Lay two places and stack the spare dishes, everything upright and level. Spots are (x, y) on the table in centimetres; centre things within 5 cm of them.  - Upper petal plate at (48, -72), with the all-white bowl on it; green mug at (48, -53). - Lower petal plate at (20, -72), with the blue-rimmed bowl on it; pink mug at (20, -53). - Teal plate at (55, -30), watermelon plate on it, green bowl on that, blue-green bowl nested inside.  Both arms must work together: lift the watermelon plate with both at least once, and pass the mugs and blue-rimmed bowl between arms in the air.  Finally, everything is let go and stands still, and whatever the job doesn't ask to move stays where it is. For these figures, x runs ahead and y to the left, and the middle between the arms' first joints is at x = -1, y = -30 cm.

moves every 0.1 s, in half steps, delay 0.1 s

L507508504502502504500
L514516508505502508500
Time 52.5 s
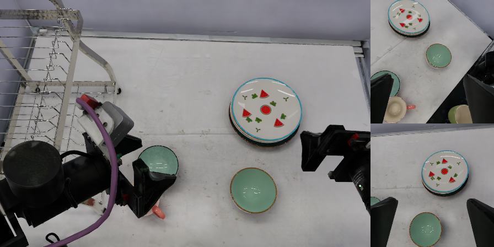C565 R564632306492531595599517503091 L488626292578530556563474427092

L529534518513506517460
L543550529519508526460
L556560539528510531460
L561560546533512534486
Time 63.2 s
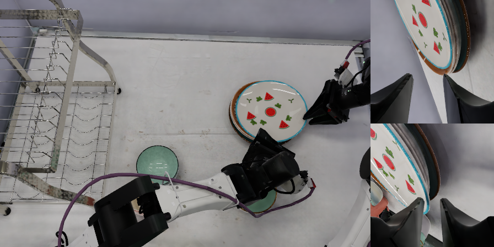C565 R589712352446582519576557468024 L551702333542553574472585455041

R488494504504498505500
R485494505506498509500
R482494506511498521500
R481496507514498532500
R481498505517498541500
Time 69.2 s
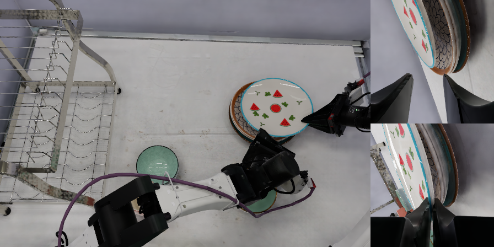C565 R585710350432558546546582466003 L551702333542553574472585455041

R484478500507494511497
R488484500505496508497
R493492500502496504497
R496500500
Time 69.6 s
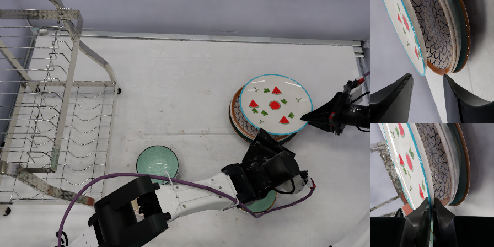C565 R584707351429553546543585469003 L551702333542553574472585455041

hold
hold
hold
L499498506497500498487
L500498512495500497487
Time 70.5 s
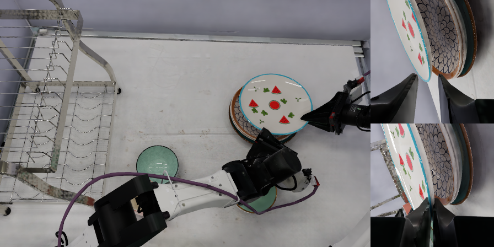C565 R584706351428552546542585469003 L554699335546552572475585454028

R500506500 L505552545492498505500
R500506500 L503554530493500508500
R499506497 L500542519493500508500
R496504495495500504497 L495536516494500506500
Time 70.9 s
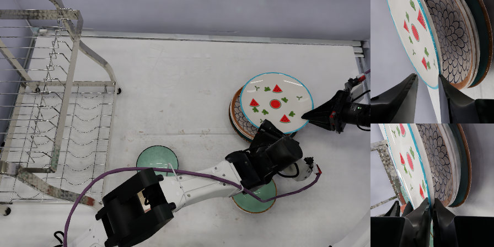C565 R584706352429553547545585472003 L556701340546552572476585453028

R495502492494500506497 L494532513494500506500
R494502491494500506497 L494530513495500504500
R495502492494500506497 L494530513495500504500
R495502492494500506497 L494530513
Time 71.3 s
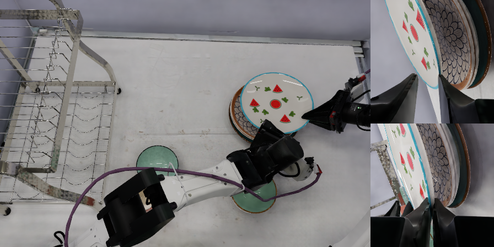C565 R585707352430553547545585472003 L556702340545553572476585453028

R494502494494500506497 L493530512496500502484
R494502494495500504496 L493526508496500502484
R496502495 L494514506499498502476
R496504495 L495502504500498500487
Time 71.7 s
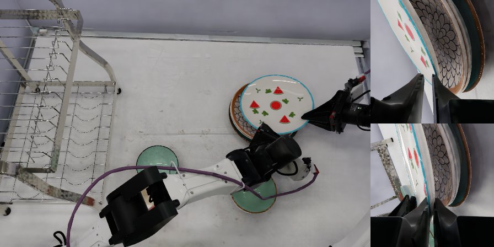C565 R584706351429553546544585470005 L556706342545555570474583451010

R501504505 L498500496502498501494
R505504510507502497495 L501494491
R505504510507502497495 L502492489
R504504509507502497495 L503494490
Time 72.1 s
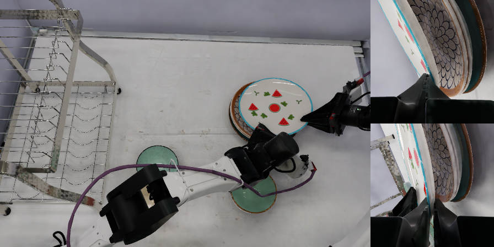C565 R583706350428553545542585468005 L555707343544556570474583451000

R502498508 L503486490
R501490503 L500478493
R500470500 L499460495
R501450498 L499440495
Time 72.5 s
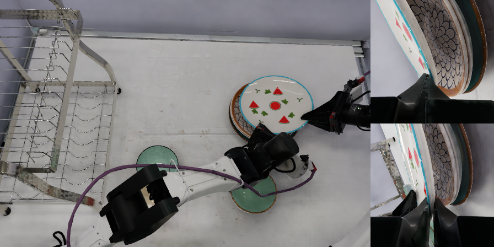C565 R584706351428552546542585469005 L555707343544556570474583451000

R501432498 L499422495
R502412501 L500406496
R502414501507498497495 L499408495
R501420498507498497495 L496414495
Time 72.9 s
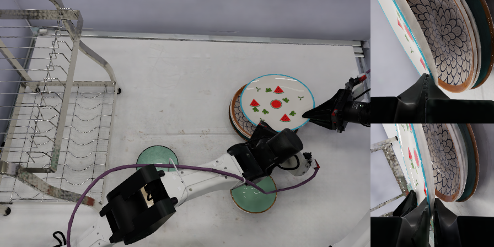C565 R584703351428553545541585467005 L556702343543557570473582450000

R499434495507498497495 L492430493
R497446493507498497495 L492442490
R499452495508498495495 L492448490
R498452496509498496495 L494448491
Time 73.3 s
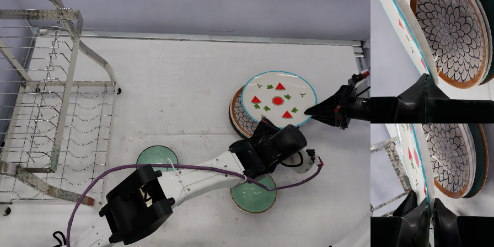C565 R584699351428553544541585466005 L556699344543557570473582450000

R499452497510498495495 L494450491
R499452497510498495495 L494450491
R500454500510498495495 L495452492
R502466501510498495495 L499464495
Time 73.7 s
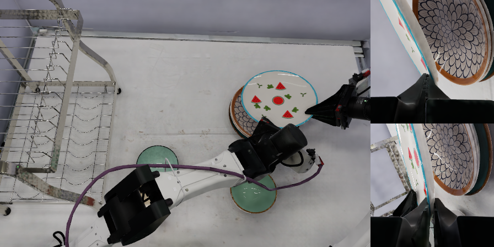C565 R584696351428553545541585466005 L555696343543557570473582450000

R501488503505500496495 L499482497
R500508500
R500518500 L500508500
R500520500 L502510501
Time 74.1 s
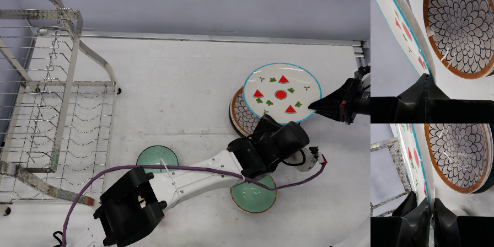C565 R584691351428552547543585470005 L555691343544555571474584451000

R501518498 L502510501
R503518499 L502508501
R503518499 L502508501
R503518499 L502508501
R503518499 L502508501
R503516499 L502508501
R502514501 L502508501
R502512501 L502508501
R502510501 L502508501
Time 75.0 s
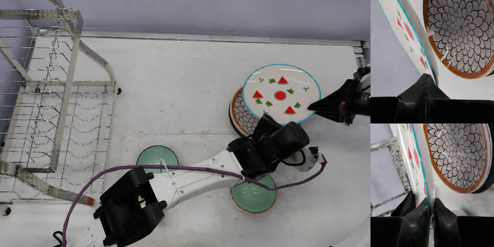C565 R583692351428552547543585470005 L555691343544555571474584451000

R502508501 L502508501
R502504501 L502506501
L502508501
L502508501
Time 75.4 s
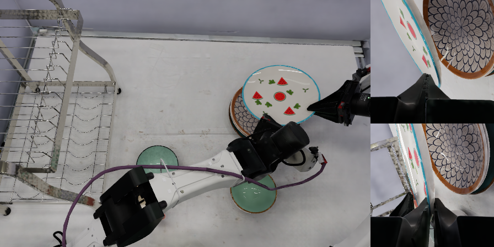C565 R584693351428552546542585469005 L555691343544555571474584451000

L502506501
L502506501498500499540
L502506501498500499540
L502504501500500500533
R500494500 L497512498
R500492500 L497512498
